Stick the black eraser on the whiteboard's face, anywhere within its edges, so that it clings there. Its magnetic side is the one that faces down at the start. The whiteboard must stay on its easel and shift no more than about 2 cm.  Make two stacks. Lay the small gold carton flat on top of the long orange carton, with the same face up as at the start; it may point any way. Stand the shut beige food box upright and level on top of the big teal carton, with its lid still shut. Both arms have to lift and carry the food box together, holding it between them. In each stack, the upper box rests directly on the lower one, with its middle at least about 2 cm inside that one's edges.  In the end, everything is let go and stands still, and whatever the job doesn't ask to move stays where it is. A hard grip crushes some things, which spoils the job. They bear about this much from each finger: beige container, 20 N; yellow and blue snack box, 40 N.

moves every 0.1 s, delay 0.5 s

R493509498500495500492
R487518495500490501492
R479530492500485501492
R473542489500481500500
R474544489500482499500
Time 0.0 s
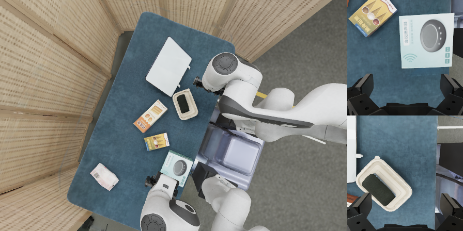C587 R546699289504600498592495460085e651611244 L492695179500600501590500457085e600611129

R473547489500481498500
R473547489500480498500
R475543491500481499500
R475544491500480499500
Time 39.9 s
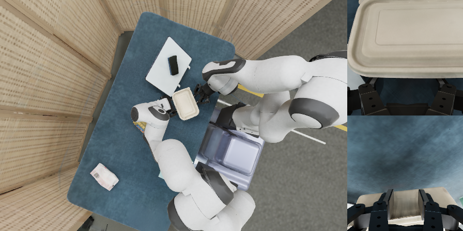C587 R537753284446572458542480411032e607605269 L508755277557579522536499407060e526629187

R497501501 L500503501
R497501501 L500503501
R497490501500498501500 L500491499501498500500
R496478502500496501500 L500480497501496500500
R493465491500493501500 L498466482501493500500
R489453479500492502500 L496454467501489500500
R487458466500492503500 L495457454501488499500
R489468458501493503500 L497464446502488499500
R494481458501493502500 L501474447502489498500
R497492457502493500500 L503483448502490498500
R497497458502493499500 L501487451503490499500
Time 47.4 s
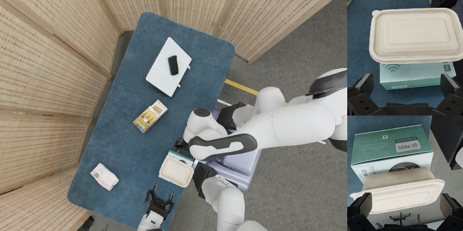C587 R521725202485572433589481459085e617603256 L493727159530579554588499452085e568603139

hold
hold
hold
hold
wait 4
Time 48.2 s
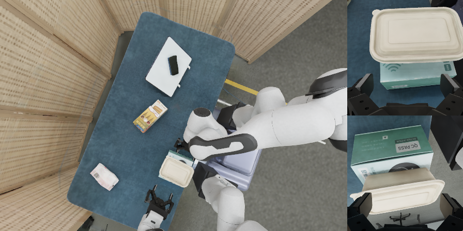C587 R521725202485572433589481459085e617603256 L492727159530579553588500452085e568603139

done
